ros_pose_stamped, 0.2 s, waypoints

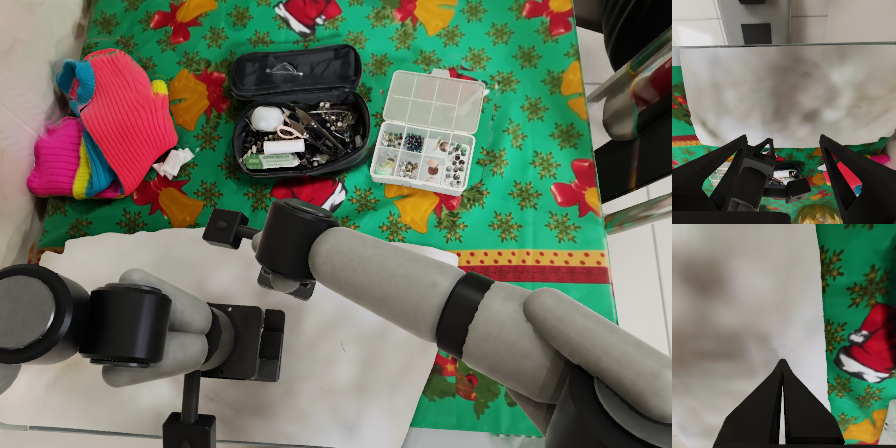R 424 141 33, 1 20 -98, 98 -21 -4, 0. L 307 183 148, 4 1 -100, 1 100 1, 89. Camera 260 28 722, 31 8 -95, 7 -100 -6
right_pose: {position: {x: 0.4236, y: 0.1414, z: 0.0327}, orientation: {x: -0.776, y: -0.623, z: -0.066, w: 0.077}}
right_gripper: {position: 0.0000}
left_pose: {position: {x: 0.3075, y: 0.1828, z: 0.1483}, orientation: {x: 0.003, y: 1.000, z: 0.005, w: 0.018}}
left_gripper: {position: 0.0890}

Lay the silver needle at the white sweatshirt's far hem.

right_pose: {position: {x: 0.4287, y: 0.1424, z: 0.0299}, orientation: {x: -0.761, y: -0.641, z: -0.075, w: 0.071}}
